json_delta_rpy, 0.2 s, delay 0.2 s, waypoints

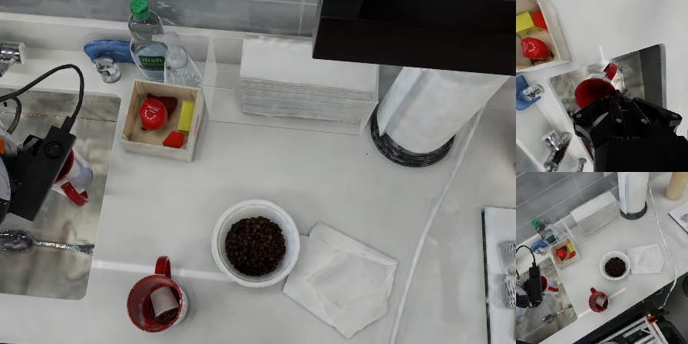R 407 164 101, 4 -4 -100, -97 25 -5, 9. Camera 228 -235 948, 28 3 -96, 13 -99 0

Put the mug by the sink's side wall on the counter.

{"arm": {"position": {"x": -18.2, "y": -42.5, "z": 20.9}, "rotation": {"roll": 1.3, "pitch": -1.7, "yaw": 3.5}, "grip": 0.00}}
